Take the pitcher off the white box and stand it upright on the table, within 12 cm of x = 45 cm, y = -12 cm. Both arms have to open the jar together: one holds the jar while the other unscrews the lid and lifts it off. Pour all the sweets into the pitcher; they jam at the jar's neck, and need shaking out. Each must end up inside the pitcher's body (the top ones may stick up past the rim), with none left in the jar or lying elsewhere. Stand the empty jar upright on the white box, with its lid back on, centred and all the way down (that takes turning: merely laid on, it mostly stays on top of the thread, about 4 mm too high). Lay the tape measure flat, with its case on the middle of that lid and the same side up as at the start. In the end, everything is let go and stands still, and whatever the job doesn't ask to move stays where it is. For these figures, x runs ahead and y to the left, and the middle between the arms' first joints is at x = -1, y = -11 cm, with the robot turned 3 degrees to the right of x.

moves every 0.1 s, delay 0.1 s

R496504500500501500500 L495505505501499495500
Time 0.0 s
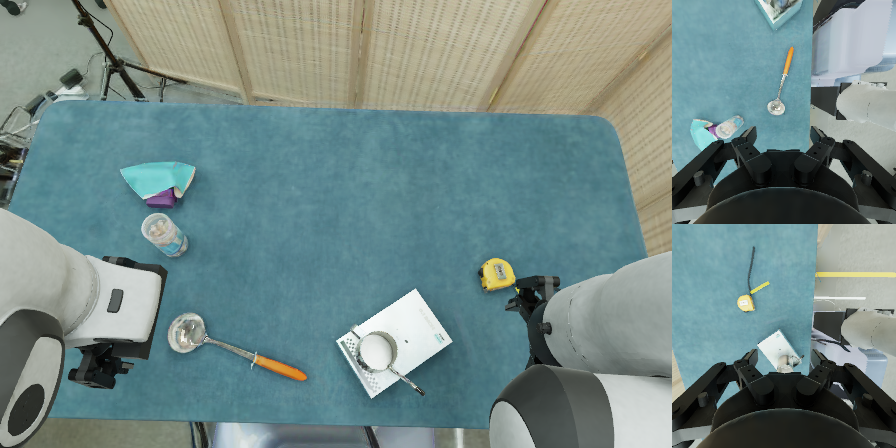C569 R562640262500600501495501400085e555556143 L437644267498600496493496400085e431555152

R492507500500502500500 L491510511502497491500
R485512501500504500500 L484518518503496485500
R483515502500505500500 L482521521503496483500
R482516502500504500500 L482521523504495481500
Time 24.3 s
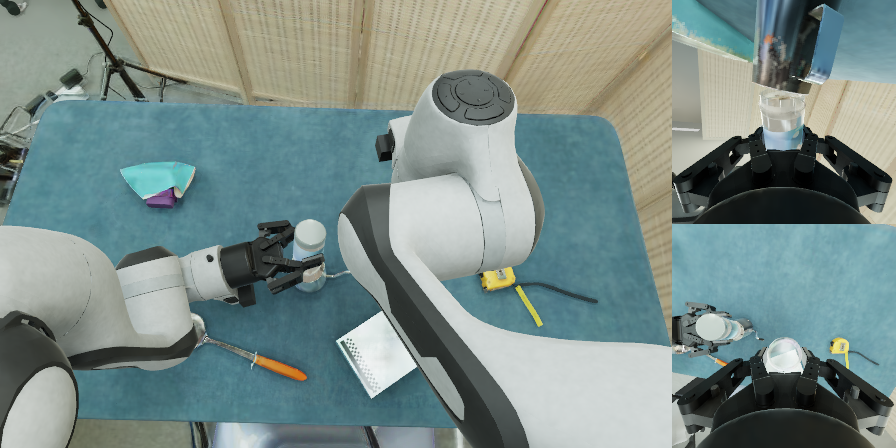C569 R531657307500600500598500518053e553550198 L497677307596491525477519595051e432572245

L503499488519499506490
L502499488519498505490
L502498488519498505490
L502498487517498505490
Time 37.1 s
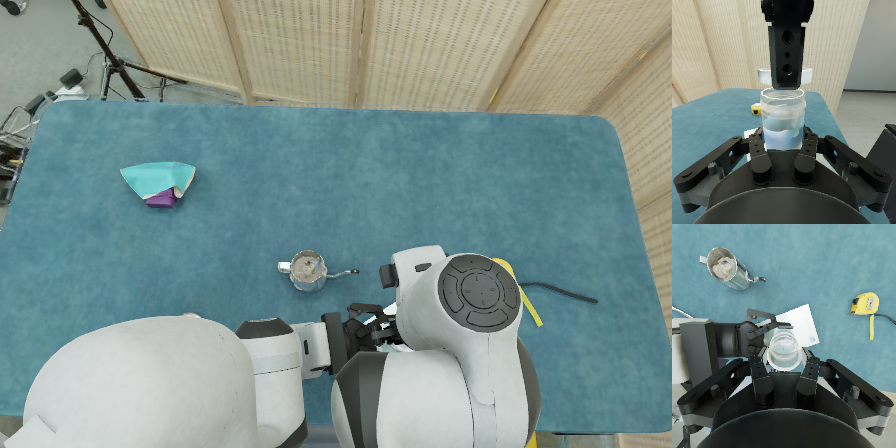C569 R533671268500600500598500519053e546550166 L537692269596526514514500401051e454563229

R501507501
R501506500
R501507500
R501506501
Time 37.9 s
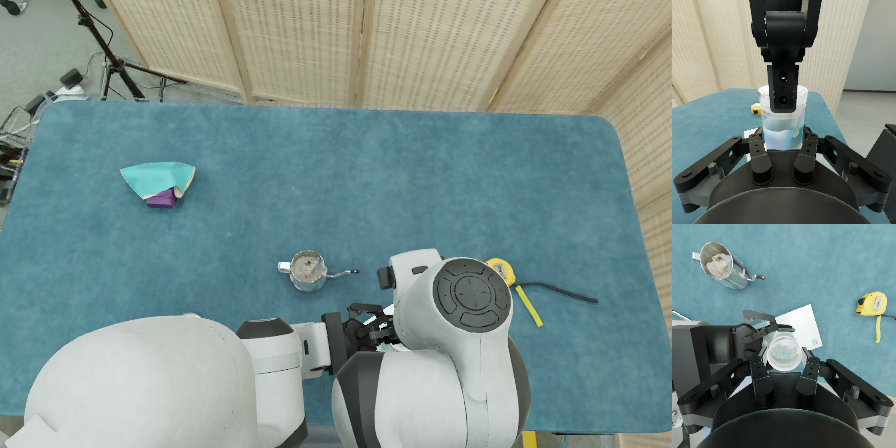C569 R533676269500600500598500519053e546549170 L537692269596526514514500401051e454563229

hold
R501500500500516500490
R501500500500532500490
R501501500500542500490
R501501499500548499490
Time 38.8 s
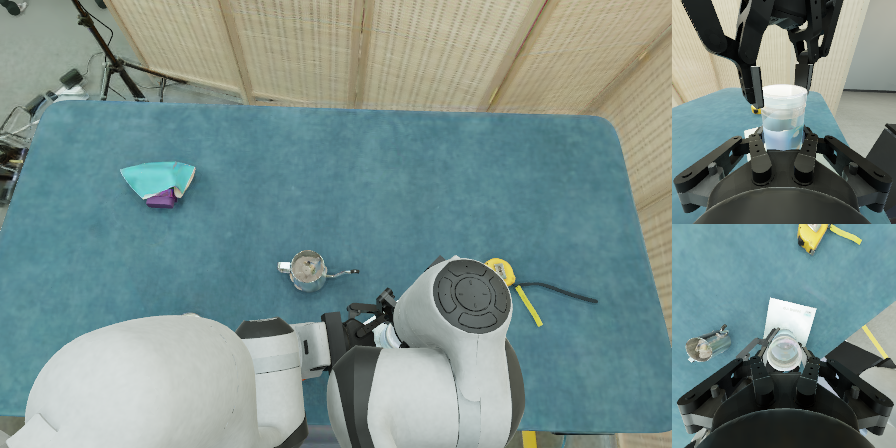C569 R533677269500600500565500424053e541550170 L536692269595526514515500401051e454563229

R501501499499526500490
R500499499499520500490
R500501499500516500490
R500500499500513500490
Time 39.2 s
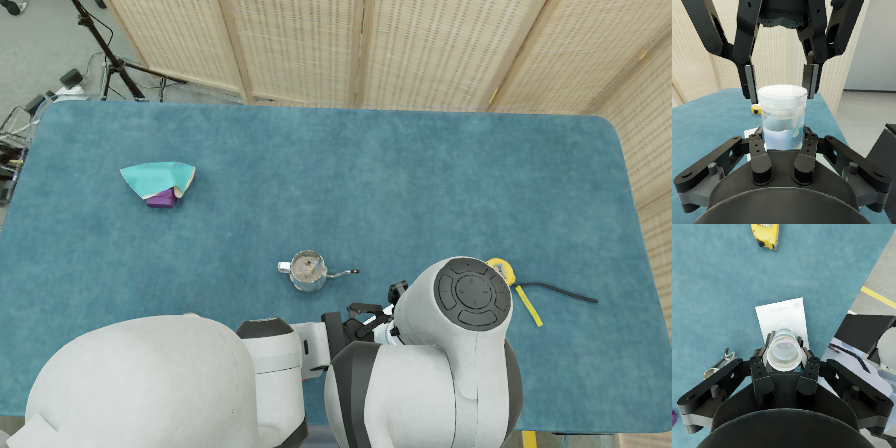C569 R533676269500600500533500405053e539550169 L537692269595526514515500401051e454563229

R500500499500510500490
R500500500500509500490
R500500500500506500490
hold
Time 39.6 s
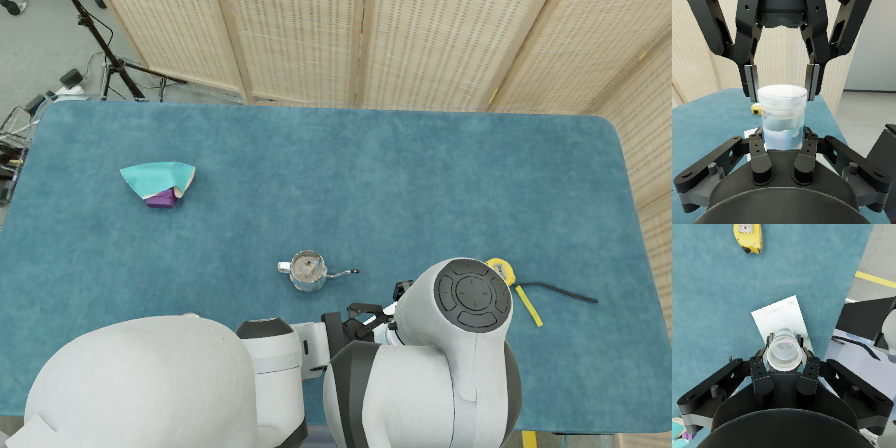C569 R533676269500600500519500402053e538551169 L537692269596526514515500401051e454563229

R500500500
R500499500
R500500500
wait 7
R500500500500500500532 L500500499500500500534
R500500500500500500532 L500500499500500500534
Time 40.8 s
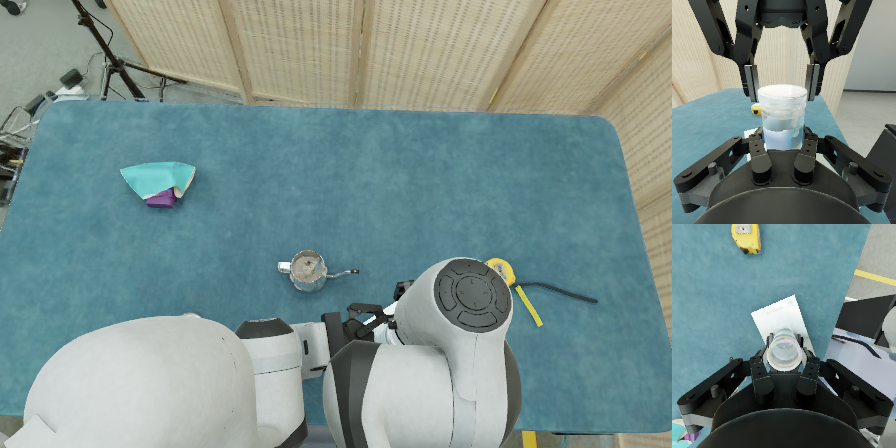C569 R533676269500600500517500402053e538551168 L537692269596526514515500401051e454563229

R500500500500500500532 L500500500500500500534
R500499500500500500525 L498501501500499500526
R502488501500500500516 L489500500500499500517
R503476502500500500507 L481498497500500500509
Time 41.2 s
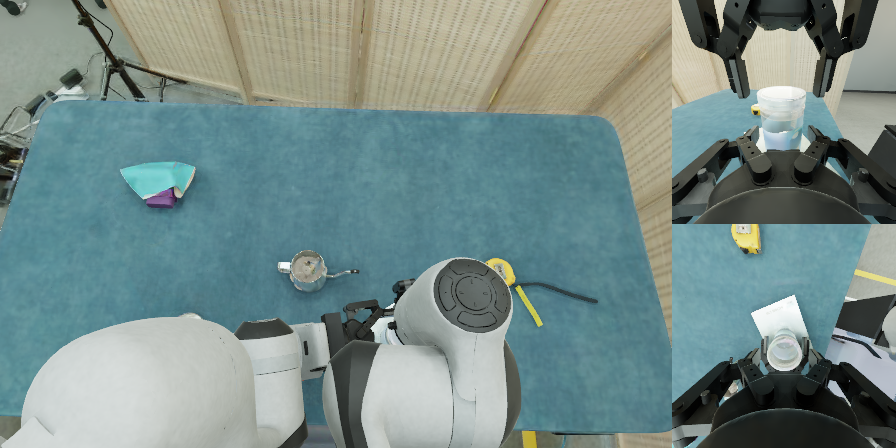C569 R533676269500600500517500402081e538551168 L536691269596526514515500401080e454563228

R515478508 L473495496
R525489514 L471494496
R530501516 L476495495
R529502519 L478494495
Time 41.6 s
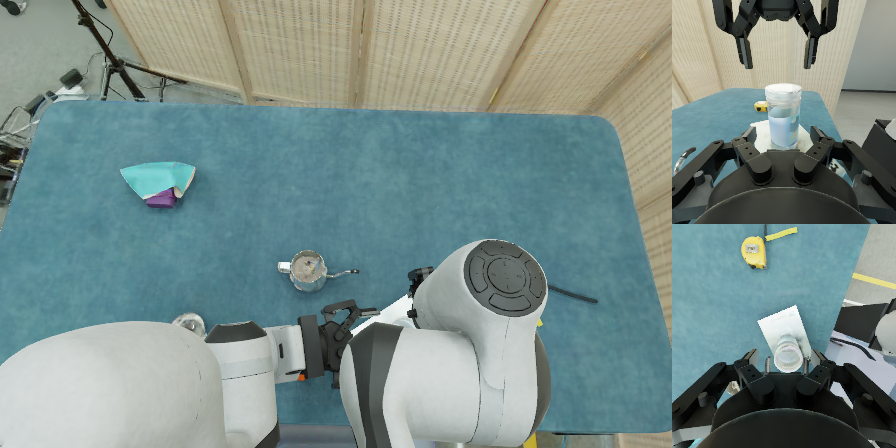C569 R540670273500600500517500401085e538551167 L526690268595526514515500401085e450560226

R527501518 L477493496
R529503518 L476493496
R530508518 L475493495
R528510519 L476492495
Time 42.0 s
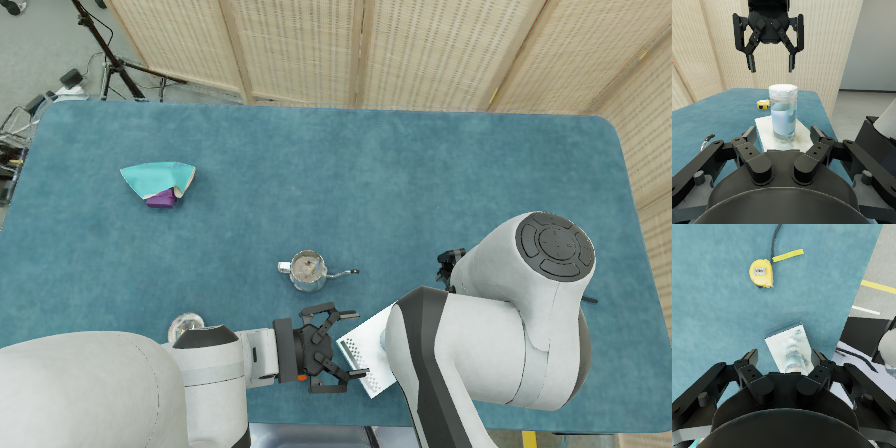C569 R552671280499600500517500401085e543549177 L517688266595526514515500401085e445558223

R526512517 L476492496
R526515516500501499500 L476491496
R526518516 L476492495
R525520516 L477491495
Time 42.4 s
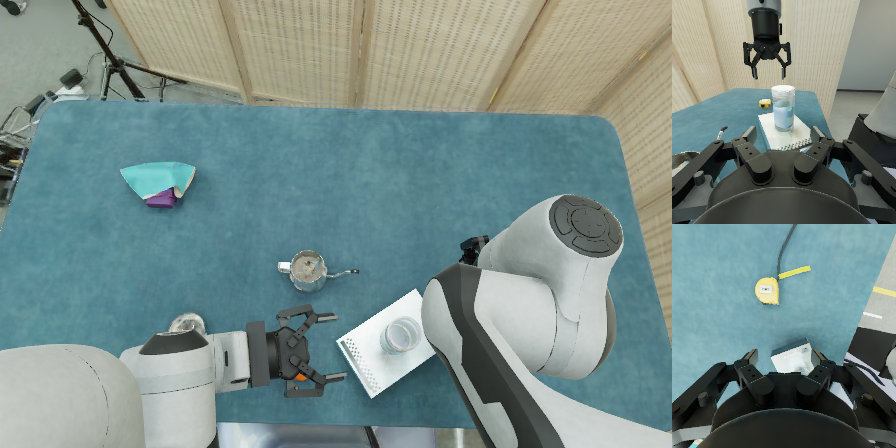C569 R563677286500600500517500401085e550549188 L507685265596526514515500401085e441555219

R525520516500502500500 L476491495
R525520516 L476491495
R525520515 L476491496
R524521516 L477491496
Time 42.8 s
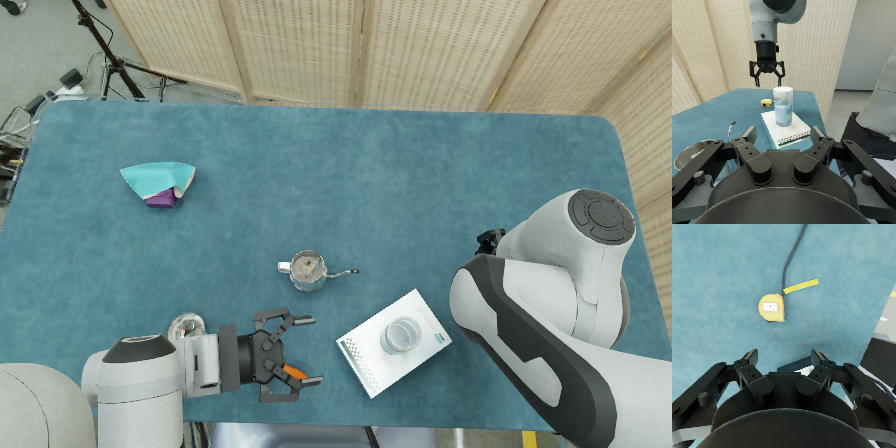C569 R573686292499600500515500401085e561551200 L497681263596526514515500401085e436553214

R523518514500501499500 L479492496
R519515512 L482494496
R515511509499501499500 L486495497
R509507506 L492497498
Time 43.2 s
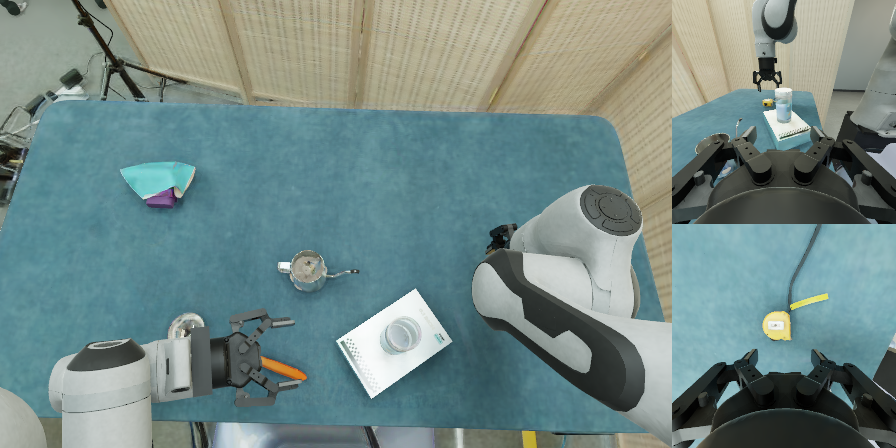C569 R581693297499600500514500401085e570554208 L489679262596526514515500401085e433551209

R508506505 L493497499
R507506504 L493497498
R508506504 L492496498
R507506504 L493497498
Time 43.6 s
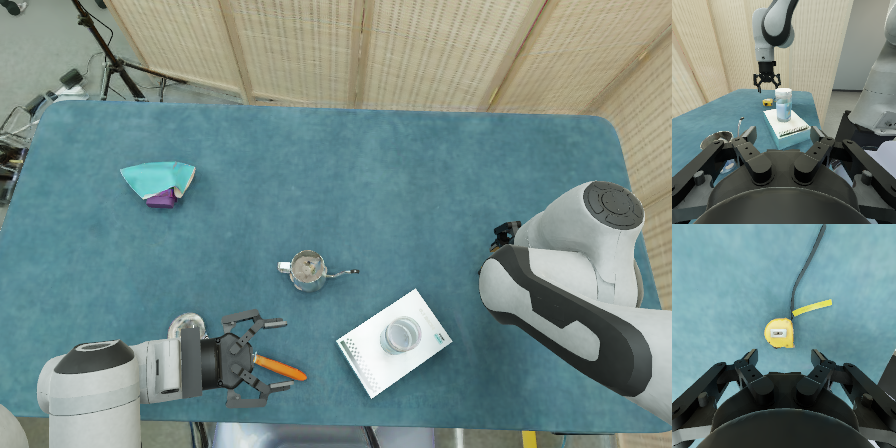C569 R584695299499600500513500401085e574556211 L487678262596526514515500401085e432551208

R506504503 L495498499
R506503504500501499500 L495498500
R506504504 L495498499
R505504503 L495498499
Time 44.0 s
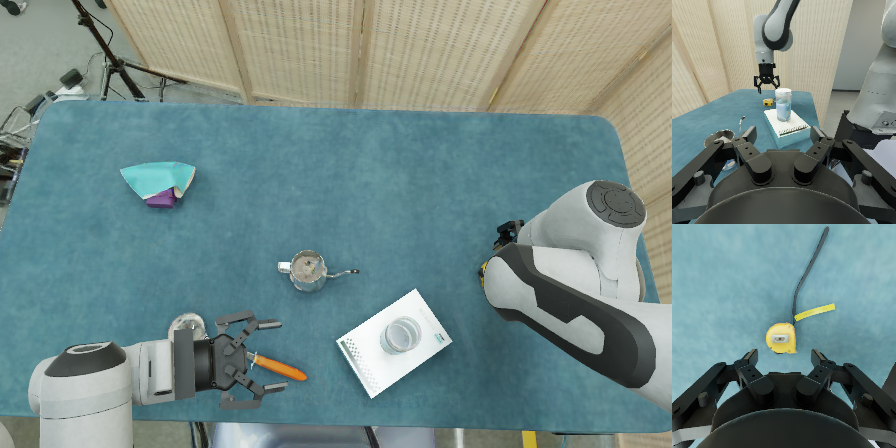C569 R587697300499600500513500401085e576558213 L485677261596526514515500401085e431550206

R503503501 L497498499
hold
hold
hold
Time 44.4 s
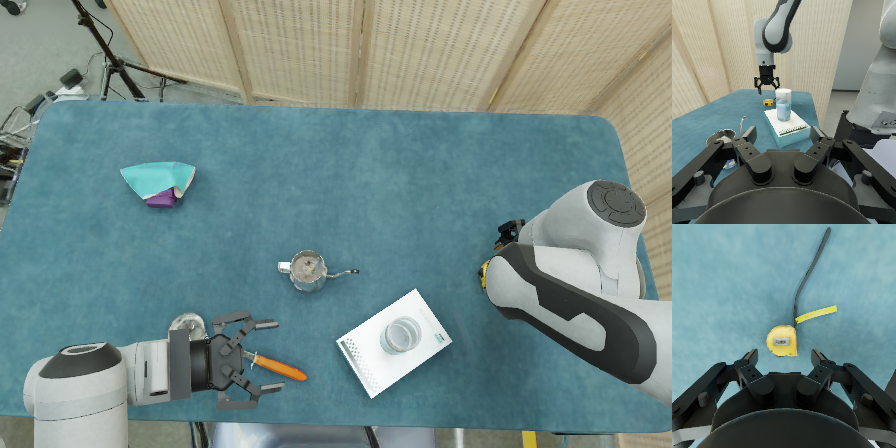C569 R587698301499600500512500401085e576558214 L484677261596526514515500401085e430550206

hold
hold
hold
R502507502500498500500
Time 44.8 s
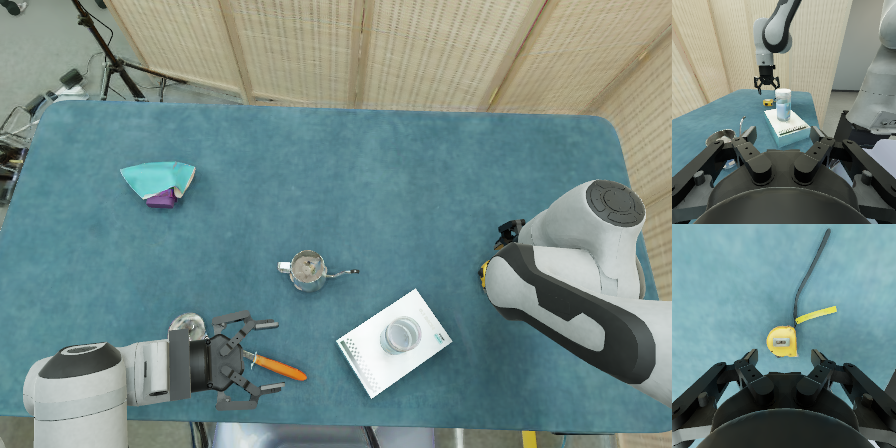C569 R588698301500600500512500401085e577559215 L484677261596526514515500401085e430550206

R502515504500497500500
R502522505500497500500
R502522505500497500500
R502516504
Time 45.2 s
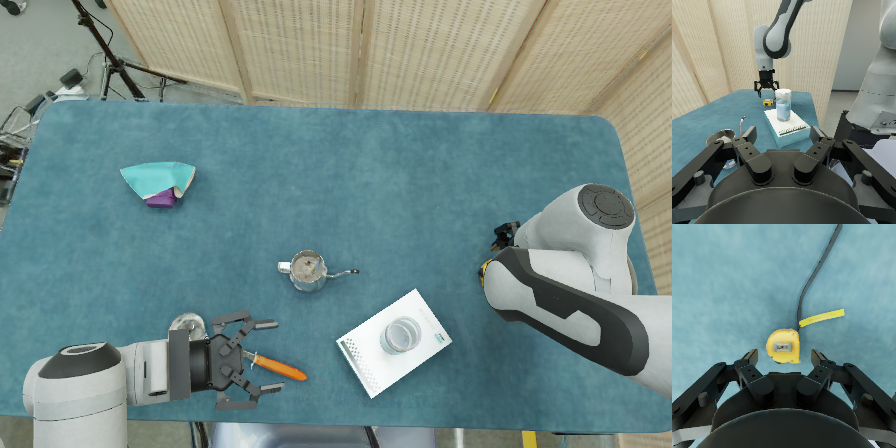C569 R588704302500600499516499401085e579561218 L484676261596526514515500401085e430550206

R501512503500499500500
R501508502
R500507501
R500506501
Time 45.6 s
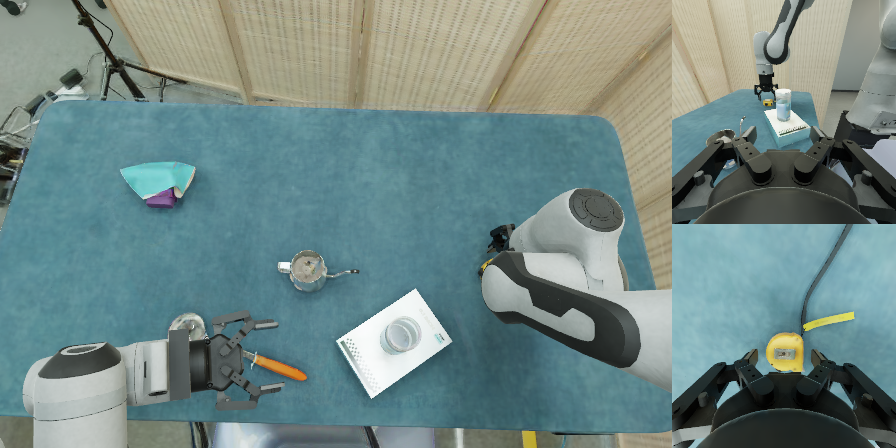C569 R589709303500600499518499402085e581564222 L484676261596526514515500401085e430550206

R500508500
R500508501
R501508501
R500506501
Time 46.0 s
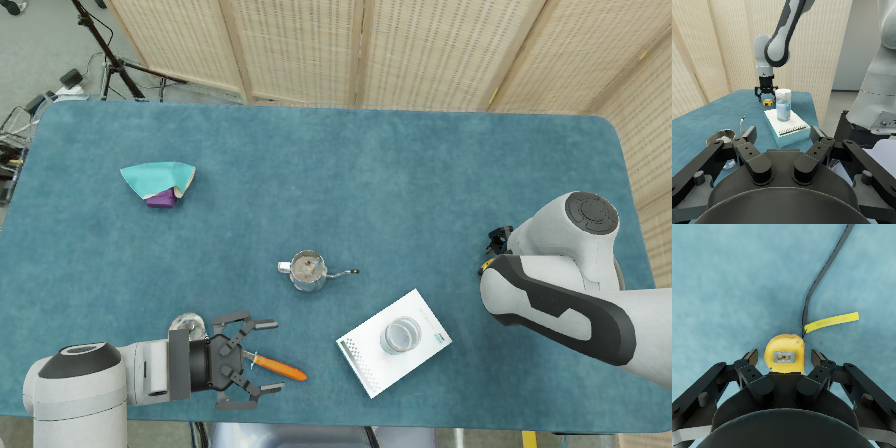C569 R589712302500600499518499402085e582566223 L484676261596526514515500401085e430550206

R499503501
hold
hold
hold
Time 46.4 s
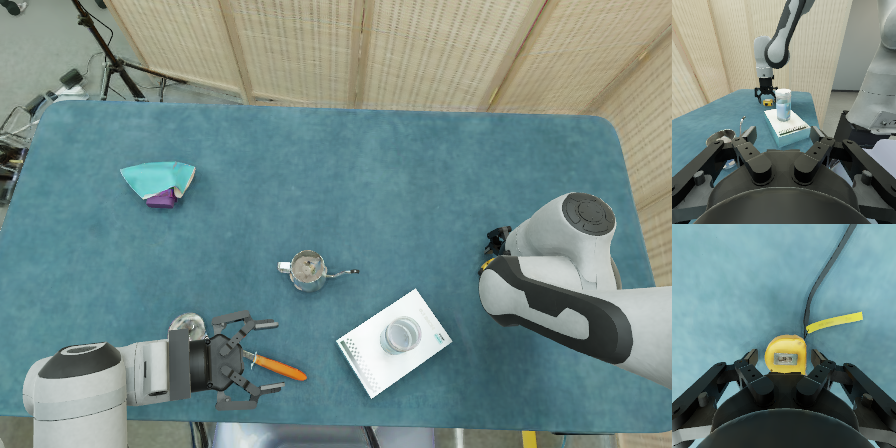C569 R589713303500600499518499402085e582566224 L484676261596526514515500401085e430550206

hold
R500500499500499500460
R500500500500499500460
R500500500500500500460
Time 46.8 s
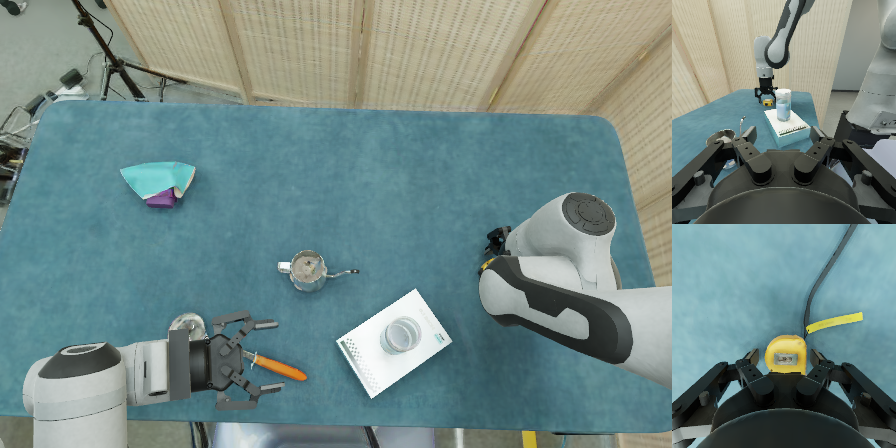C569 R589713303500600499518499402077e582566224 L484676261596526514515500401085e430550206

R500500500500500500460
R500500500500500500460
R500500500500500500460
R500486499500500500460
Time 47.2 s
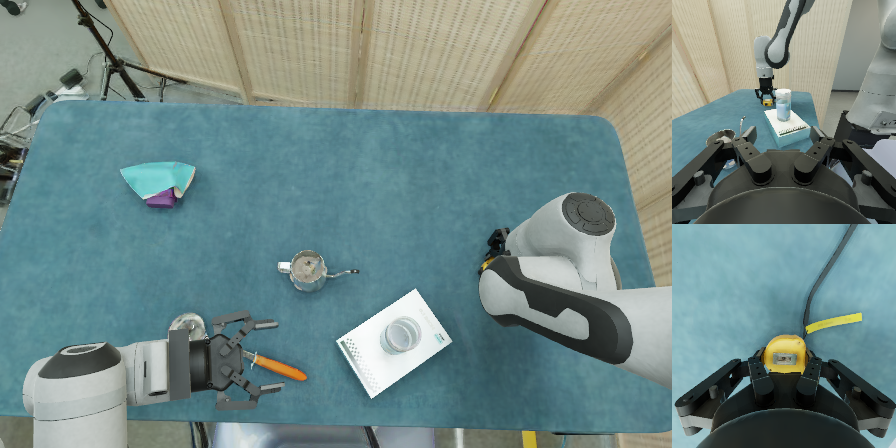C569 R589713303500600499518499402057e582566223 L484676261596526514515500401085e430550206

R499473499500500500460
R486459490
R474457482
R464460476
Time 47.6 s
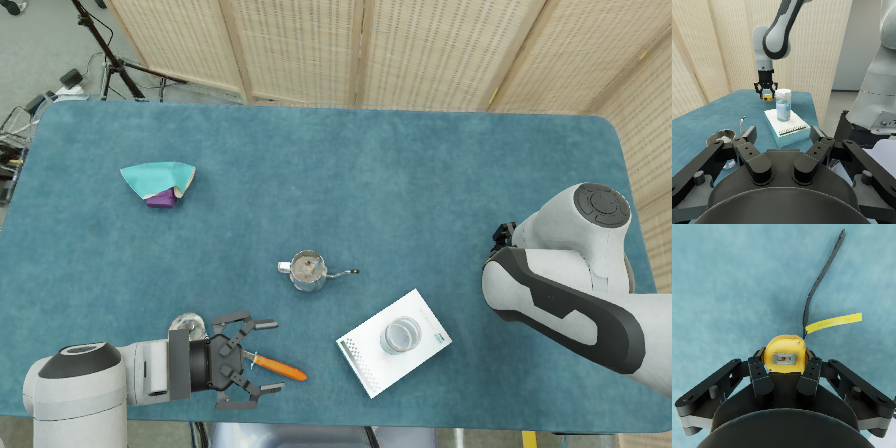C569 R586702301501600500518499402057e577560217 L484676261596526514515500401085e430550206

R467460477
R469460478
R467460478
R466460477
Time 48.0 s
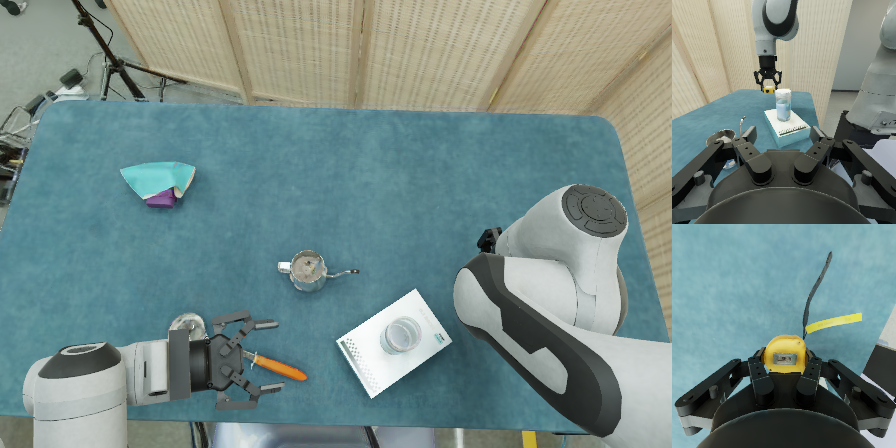C569 R572686293501600499518499402057e562551201 L484676261596526514515500401085e430550206

R466460477
R470469479
R472479481
R476487484
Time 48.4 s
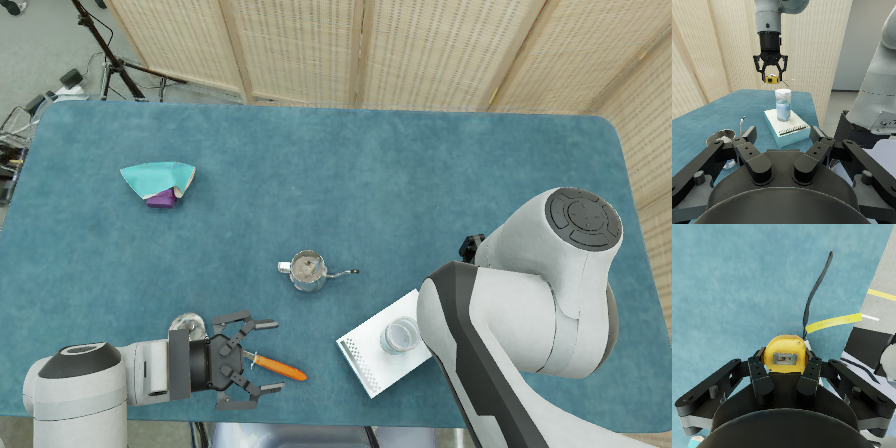C569 R559671285501600500518499402057e547549183 L484676261596526514515500401085e430550206

R475492483
R471495481
R470499480
R474500483
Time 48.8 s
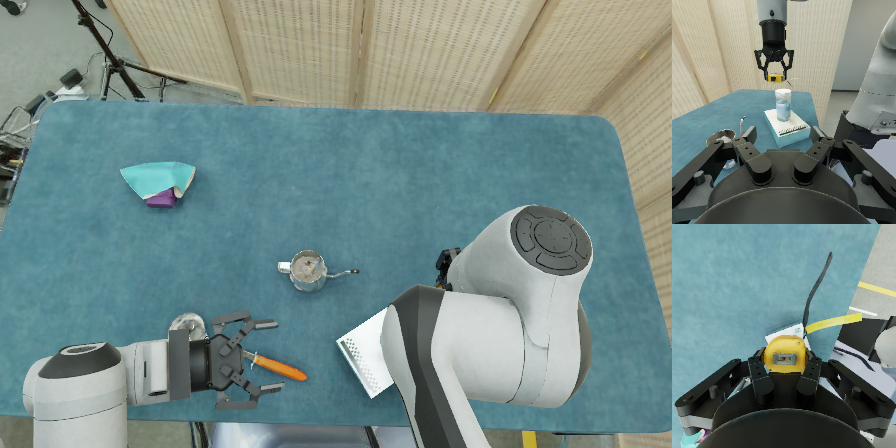C569 R548669278500600499519499402057e542550174 L484676261596526514515500401085e430550206

R480501487
R483502489
R486502491
R490500493
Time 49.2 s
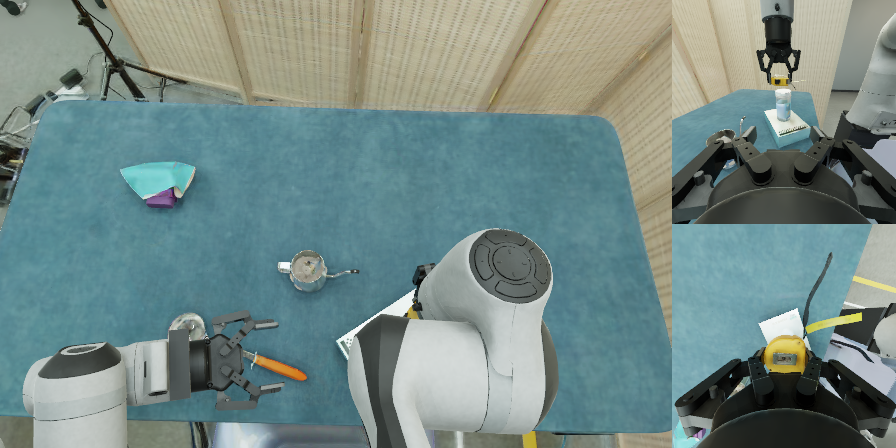C569 R539669273500600499519499402057e539550168 L484676261596526514515500401085e430550206

R492501495
R493501495
R493500496
R493500496
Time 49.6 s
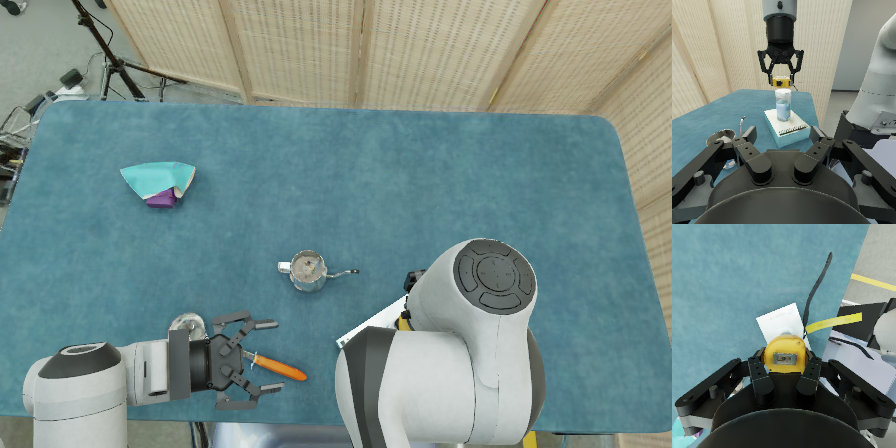C569 R536670271500600499518499402057e539551166 L484676261596526514515500401085e430550206

R493500495
R493501495
R496500497
R498499499
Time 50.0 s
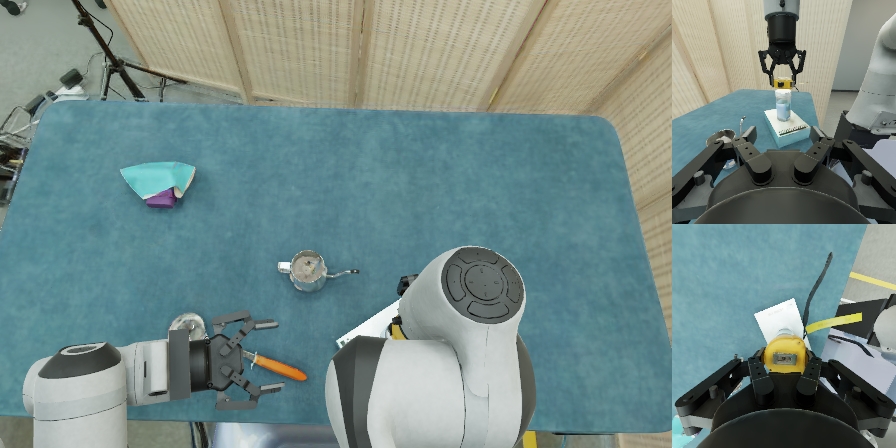C569 R534670269500600499519499402057e539551165 L484676261596526514515500401085e430550206

hold
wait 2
R499502500
R499506500
R499507500
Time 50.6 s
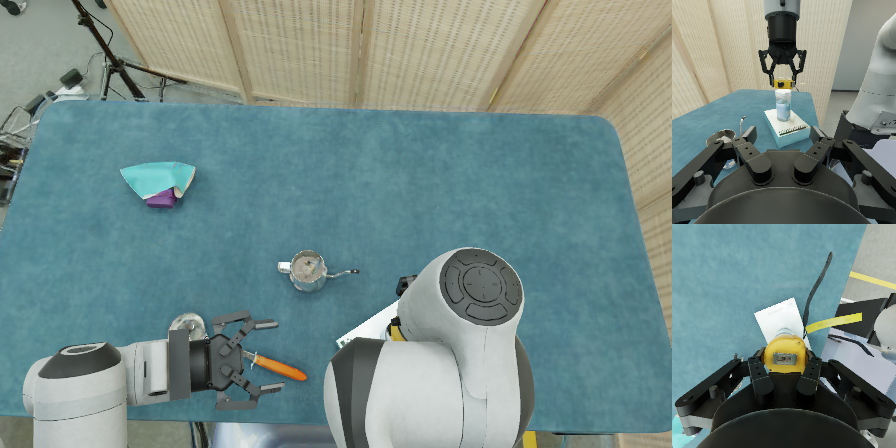C569 R533670269500600499518499402057e538551165 L484676261596526514515500401085e430550206

R499507501
R500505502
R500504501
R500503501
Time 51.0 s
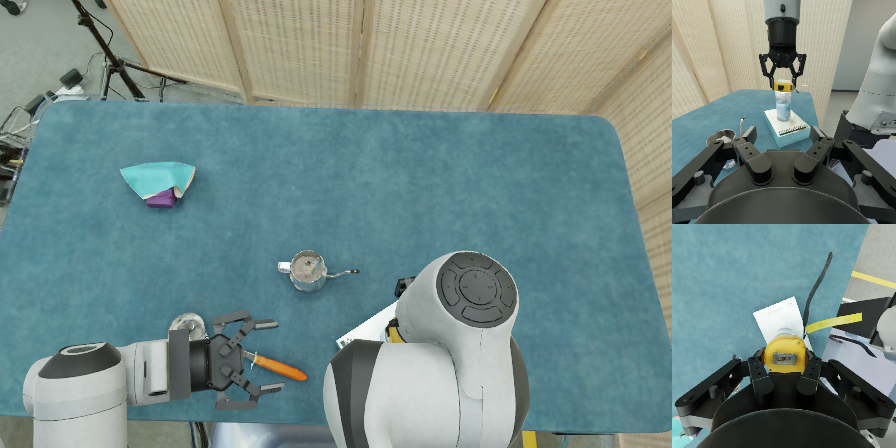C569 R533673269500600499518499402057e539551166 L484676261596526514515500401085e430550206

hold
hold
R500500500500500500528
R500500500500500500528
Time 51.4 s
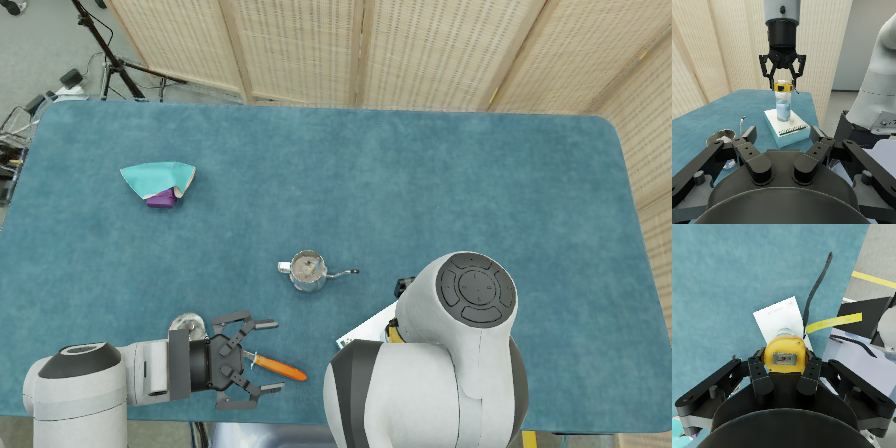C569 R533673269500600500518499402057e539551167 L484676261596526514515500401085e430550206

R500500500500500500528
R500500500500500500521
R500491500500500500513
R500482500
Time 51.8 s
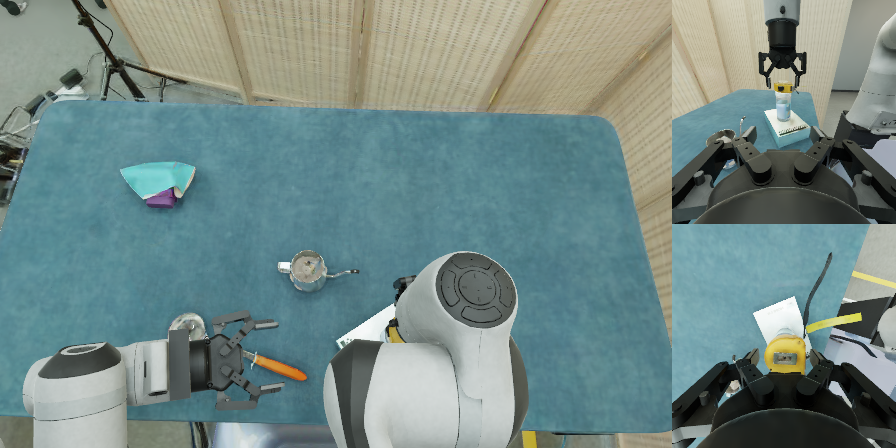C569 R533673269500600500518500402083e539551166 L484676261596526514515500401085e430550206

R500469499
R500464498
R500463498
R500464498
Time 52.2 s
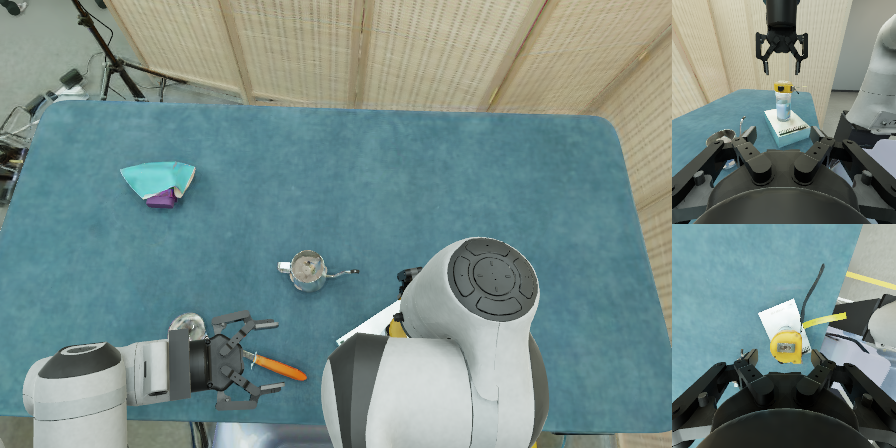C569 R533661270500600500518500402085e537553159 L484676261596526514515500401085e430550206

R500470498
R500476498
R501489498
R500496498
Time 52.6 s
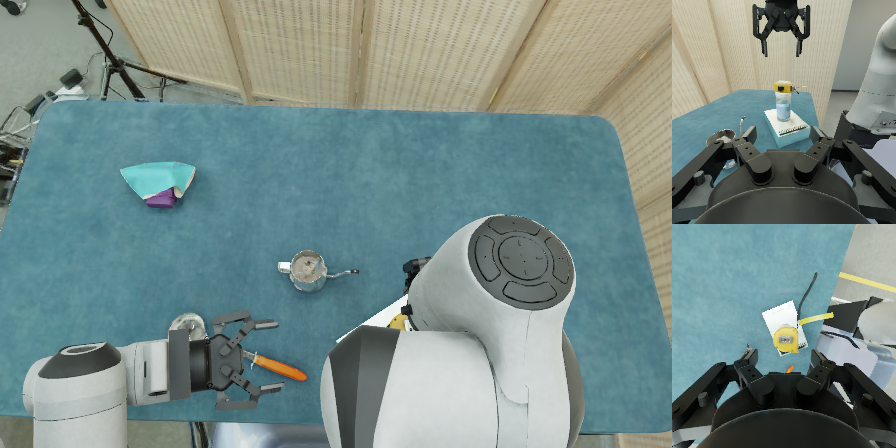C569 R533650270500600500518500402085e537554154 L484676261596526514515500401085e430550206

R500500498
hold
hold
hold
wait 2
